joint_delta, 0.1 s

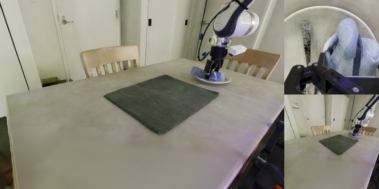R joints -39 37 11 -112 -12 148 -23, 539 -288 33, 0 0 -100, -2 100 0, 88. Camera 190 508 322, 67 -58 -47, -64 -77 4

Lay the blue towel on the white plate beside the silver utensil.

R495466507489507478498501
